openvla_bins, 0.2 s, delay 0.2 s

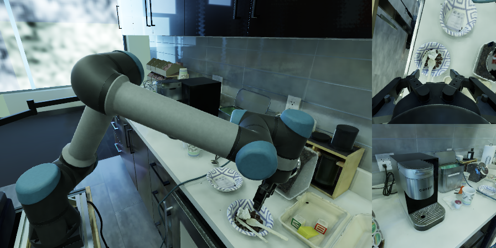R 245 239 635, -10 86 50, 70 -30 65, 85. Camera 599, 0 -91 -41

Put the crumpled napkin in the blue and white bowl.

114 137 143 120 130 120 174
